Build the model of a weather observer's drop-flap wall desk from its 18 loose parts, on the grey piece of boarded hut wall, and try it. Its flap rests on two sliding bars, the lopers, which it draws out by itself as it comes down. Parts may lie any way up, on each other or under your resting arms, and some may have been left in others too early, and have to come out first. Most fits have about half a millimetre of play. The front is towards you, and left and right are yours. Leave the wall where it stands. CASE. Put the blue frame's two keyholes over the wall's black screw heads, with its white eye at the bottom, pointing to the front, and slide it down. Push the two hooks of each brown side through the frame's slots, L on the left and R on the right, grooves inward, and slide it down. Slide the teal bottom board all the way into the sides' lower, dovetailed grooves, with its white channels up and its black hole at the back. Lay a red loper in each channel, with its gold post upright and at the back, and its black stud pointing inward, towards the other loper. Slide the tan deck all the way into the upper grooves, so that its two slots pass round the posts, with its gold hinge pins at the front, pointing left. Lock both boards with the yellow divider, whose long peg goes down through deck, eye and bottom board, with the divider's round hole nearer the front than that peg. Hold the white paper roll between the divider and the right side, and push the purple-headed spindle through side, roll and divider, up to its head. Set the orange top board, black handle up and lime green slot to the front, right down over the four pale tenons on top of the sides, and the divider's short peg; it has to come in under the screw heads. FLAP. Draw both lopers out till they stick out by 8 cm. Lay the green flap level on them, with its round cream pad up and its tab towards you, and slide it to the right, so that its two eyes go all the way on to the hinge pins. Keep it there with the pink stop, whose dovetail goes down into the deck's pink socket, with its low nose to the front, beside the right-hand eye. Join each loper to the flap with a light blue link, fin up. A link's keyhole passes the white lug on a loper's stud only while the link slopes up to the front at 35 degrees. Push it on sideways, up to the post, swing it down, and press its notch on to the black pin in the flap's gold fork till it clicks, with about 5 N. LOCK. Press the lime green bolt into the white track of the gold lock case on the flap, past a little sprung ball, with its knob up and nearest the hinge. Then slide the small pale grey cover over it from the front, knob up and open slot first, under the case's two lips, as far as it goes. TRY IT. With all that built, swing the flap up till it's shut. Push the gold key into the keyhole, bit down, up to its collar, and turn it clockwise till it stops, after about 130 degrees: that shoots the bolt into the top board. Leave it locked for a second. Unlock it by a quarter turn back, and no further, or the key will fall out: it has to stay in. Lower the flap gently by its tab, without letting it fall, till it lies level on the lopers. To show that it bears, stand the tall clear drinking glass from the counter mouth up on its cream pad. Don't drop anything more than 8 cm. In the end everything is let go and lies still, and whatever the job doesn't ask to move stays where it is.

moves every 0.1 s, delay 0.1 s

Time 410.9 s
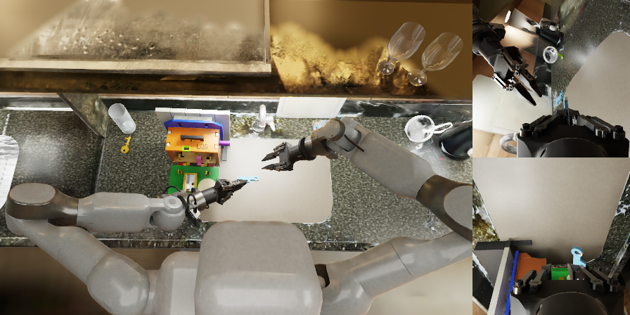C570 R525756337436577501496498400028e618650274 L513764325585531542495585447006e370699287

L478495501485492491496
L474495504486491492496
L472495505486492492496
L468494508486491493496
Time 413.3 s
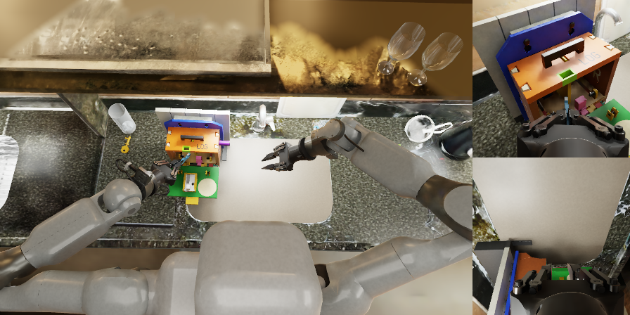C570 R525756337436577501496498400028e618650274 L457760344540567562582503443006e357694246

L500502506490486503496
L500502507491486504496
L502503507491486503496
L503503506492486503496
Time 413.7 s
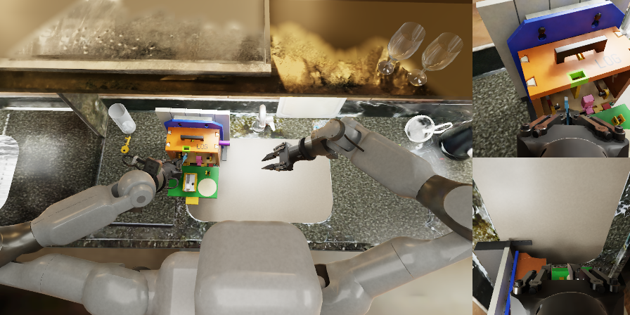C570 R525756337436577501496498400028e618650274 L457762345524578557593499463006e360690263

L504503506492485504496e520478548
L506504505492485503496e524476548
L505504505493486504496
L504504504494488503496
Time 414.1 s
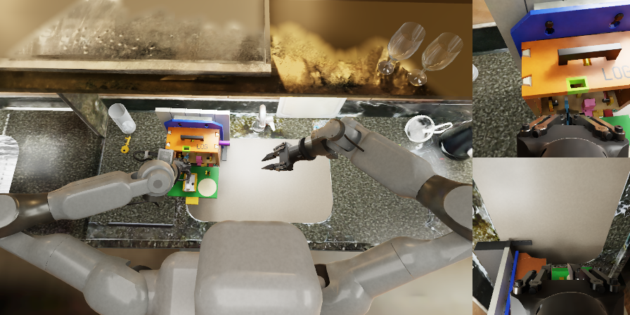C570 R525756337436577501496498400028e618650274 L459765346509586550599499485006e367683282

L505502505496491502496
L503501504498495502496
L500500503
L496500502
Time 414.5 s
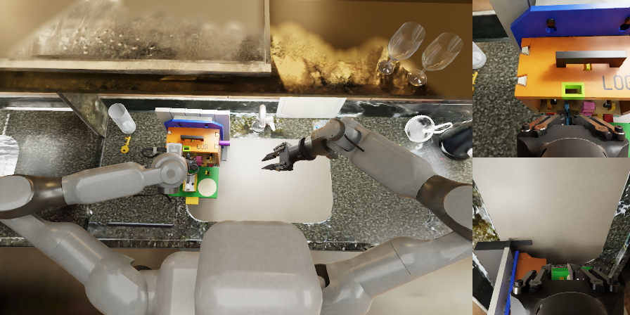C570 R525756337436577501496498400028e618650274 L460766346501589546600502495006e373680291

L495500501e498493495
L495500501e498492495
L495499502
L498500501
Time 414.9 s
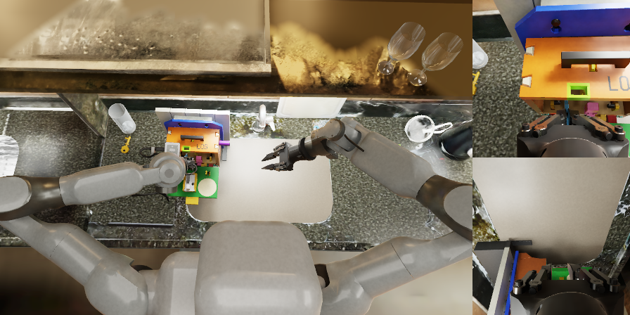C570 R525756337436577501496498400028e618650274 L458766347501589546600502496006e373678290

hold
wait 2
R495502497500499499500e499500503
R481507490500494498500e494502514
R461513477499487497500e486504529
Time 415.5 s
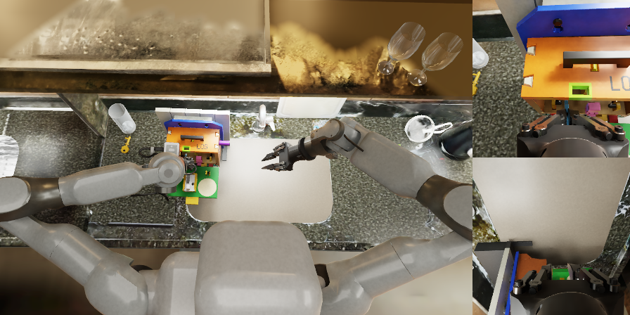C570 R524756336437578500497498400028e617650276 L458766347500589546600502496006e372678290

R446518464499481497500e480508541
R436519454499478498500e476515547
R433517448498478499500e474520548
R437512446498479502500e475523544
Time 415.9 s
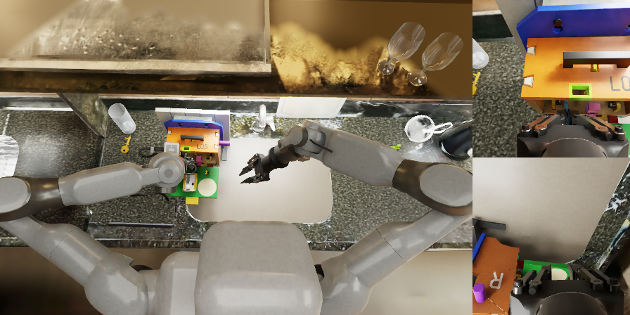C570 R503763323442580485521498402028e611654289 L458766347500589546600502496006e372678290

R448508452499483503500e479522535
R467504467499489502500e486516522
R484501483499495501500e493508510
R495500494
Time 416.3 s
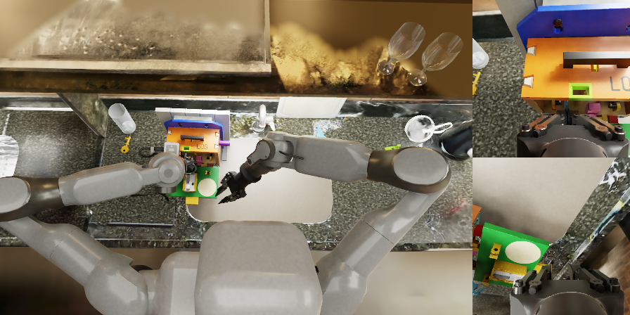C570 R487765308444579473540497408028e603661301 L458766347500589546600502496006e372678290

R498500498
R498500498
R499500498
R499500498
R499500498
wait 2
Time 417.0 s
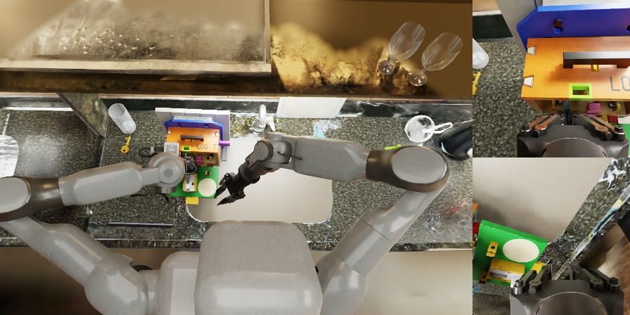C570 R486765308444578473540497409028e603662302 L458766347500589546600502496006e372678289

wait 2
L498500500
L496500500499501500496
L496500499
L497500500
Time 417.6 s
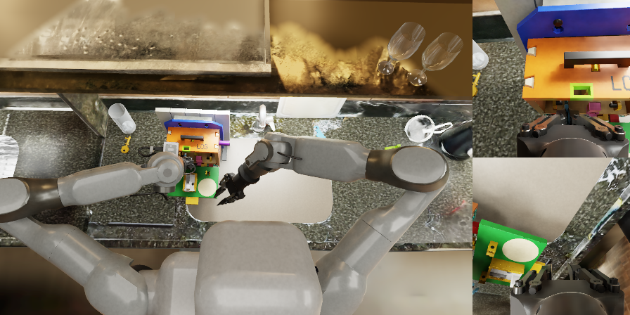C570 R486765307444578473541497409028e603662302 L457766347501589545600502494006e372678289

L498500499
L498500499
L498500499
L498500499
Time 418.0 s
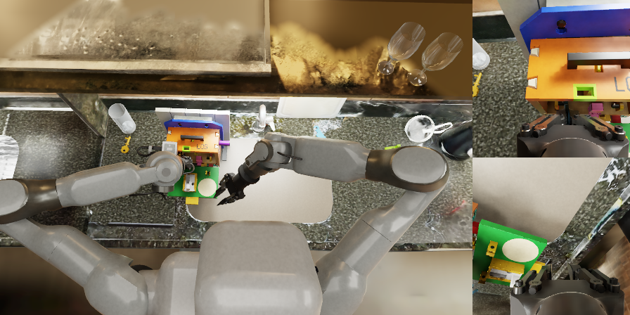C570 R486765307444578473541497409028e603662302 L457765347501589545600502494006e371678288

L498500499e499494497
L498500499e499494497
L497500500
L498501500
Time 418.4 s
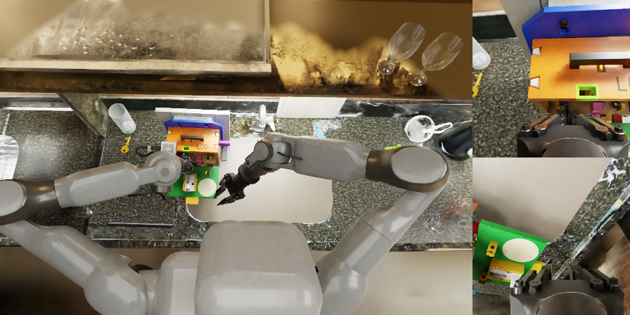C570 R486765307444578473541497409028e603662302 L456765347501589545600502494006e371677287

L497501500
L495500500
L494500500
L495501500
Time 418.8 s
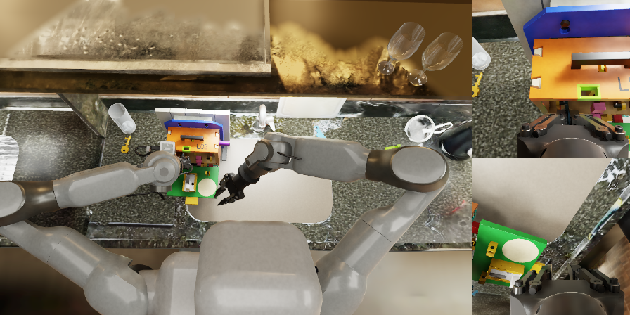C570 R486765307444578473541497409028e603662302 L455765347502589545600501494006e370677286

L495501500
L496501500
L496501500
L496500500
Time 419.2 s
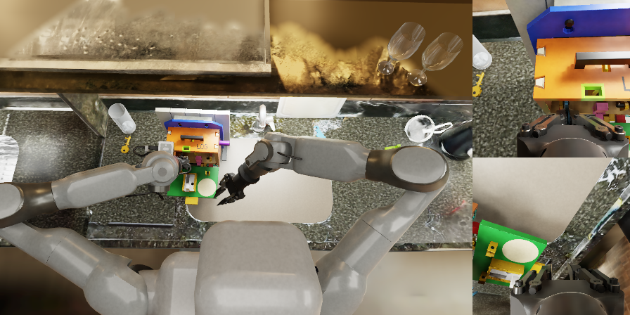C570 R486765307444578473541497409028e603662302 L454765347501589545600502494006e370677285

L496501500e500495498
L498501500e501495499
hold
hold
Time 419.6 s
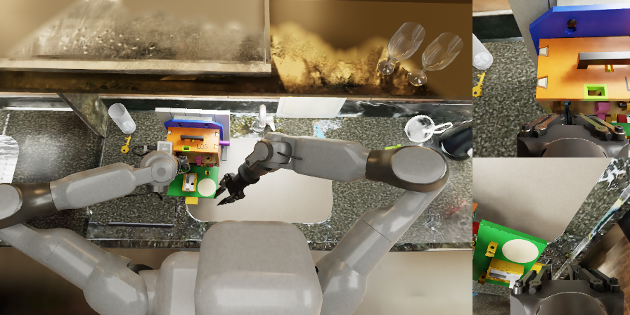C570 R486765307444578473541497409028e603662302 L454765347501589545600501494006e370676285

hold
L499500499500500500507
L500500499
L500501497
L500502496500500499500
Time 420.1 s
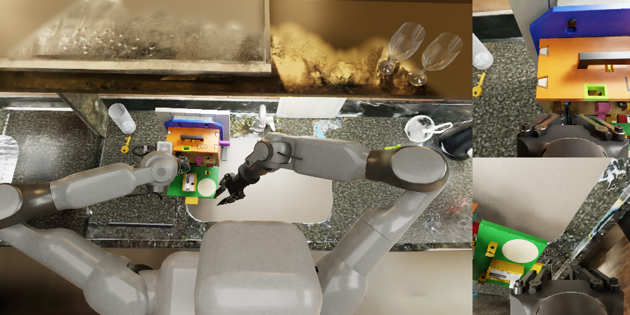C570 R486765307444578473541497409028e603662302 L454765347501589545600502494006e370676285

L500503496
L500504495
L500505494
L500504494
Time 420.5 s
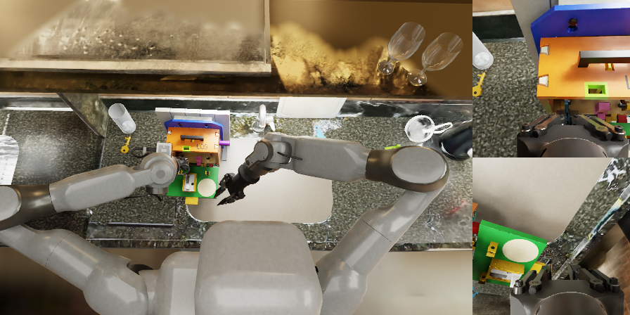C570 R486765307444578473541497409028e603662302 L454765347502589546600501495006e369677284

L500505493
L500506493
L500506493
L500505494
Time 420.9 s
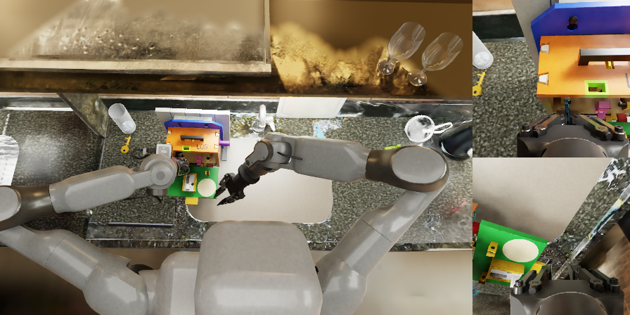C570 R486765307444578473541497409028e603662302 L454766346502588547600501495006e369677284

L500504494
L500504495
L500504495
L500503496
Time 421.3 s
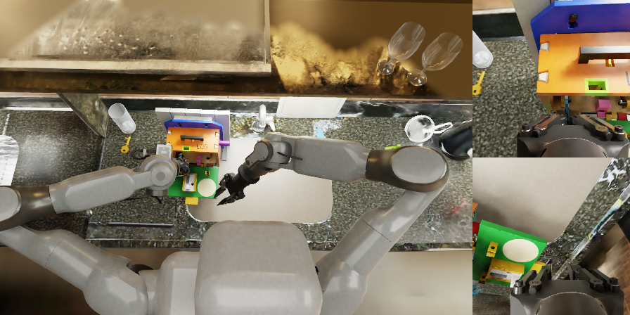C570 R486765307444578473541497409028e603662302 L454766346502589546600501494006e369677284

L500502497
L500502498
hold
hold
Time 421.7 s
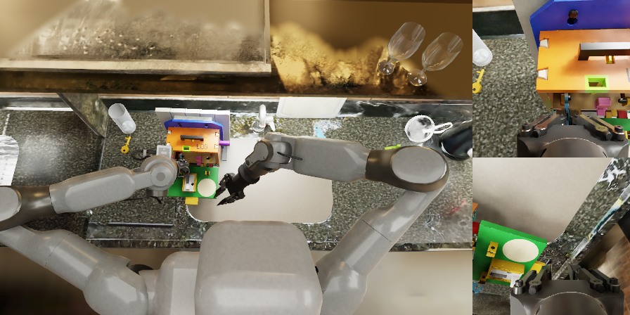C570 R486765307444578473541497409028e603662302 L454767345502589546600501494006e369677283

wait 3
L500499500500500500504
hold
L500501499
L499502498
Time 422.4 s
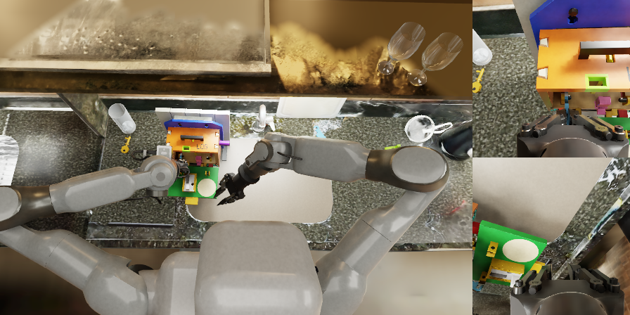C570 R486765307444578473541497409028e603662302 L453767345502589545600501494006e369677283

L499502498
L500502497
L500502497
L499502497
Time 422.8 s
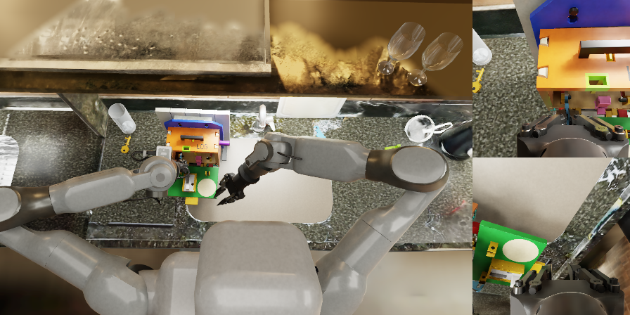C570 R486765307444578473541497409028e603662302 L453767345502589546600500494006e368678283

L499503497
L500504496
L500504496
L499504496
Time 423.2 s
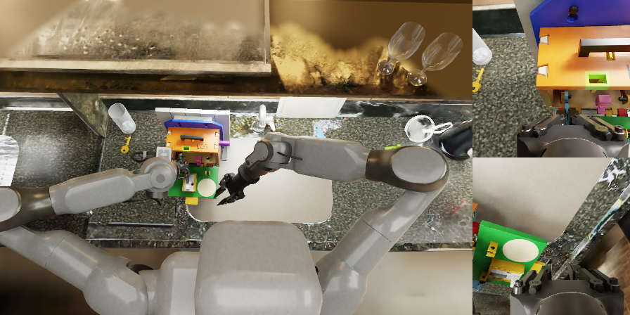C570 R486765307444578473541497409028e603662302 L453768344502589546600500494006e368678283

L499504495
L499504495
L500504494
L500503494500500499500
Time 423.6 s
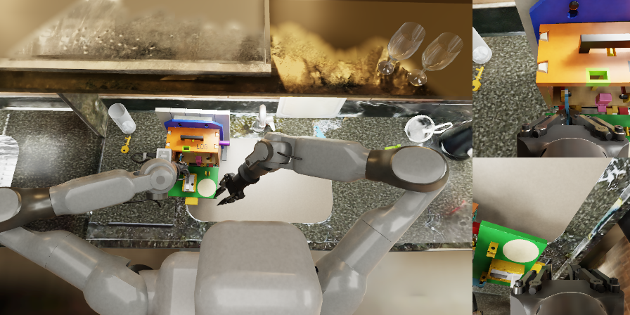C570 R486765307444578473541497409028e603662302 L453768343502589546600500494006e368678283

L499502495
L500502495
L500502495
L500502496501500500500
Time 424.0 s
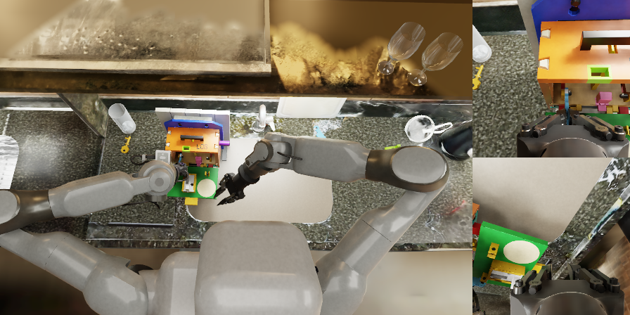C570 R486765307444578473541497409028e603662302 L453769343503588547600499495006e367679282

L500503497503500500500
L500503497504500500500
L500503497504500500500e500499500
L500503498504500500500e500498500
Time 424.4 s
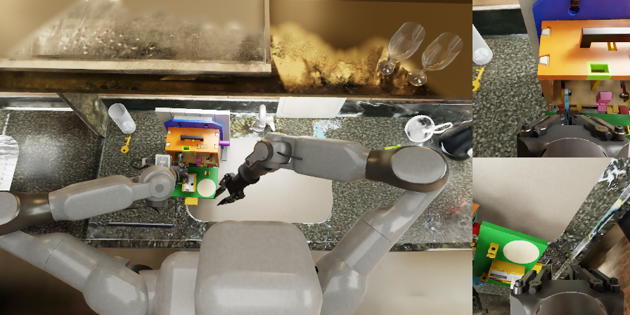C570 R486765307444578473541497409028e603662302 L453769343503586551600499495006e367680281

L500503498503501501500
L501503498504501500500
L500504498505500500500
L500505498506500500500
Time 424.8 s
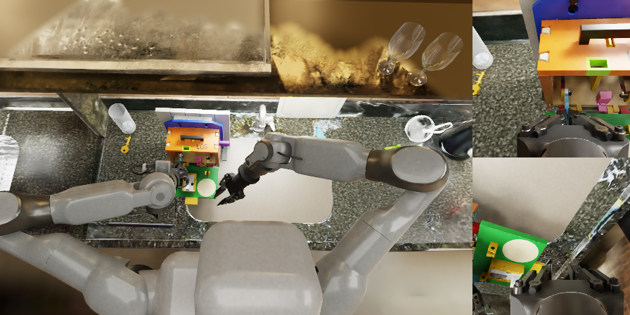C570 R486765307444578473541497409028e603662302 L453770343503582557600500494006e367680280

L500504498503500500500
L500504497
L500504498
L500504498
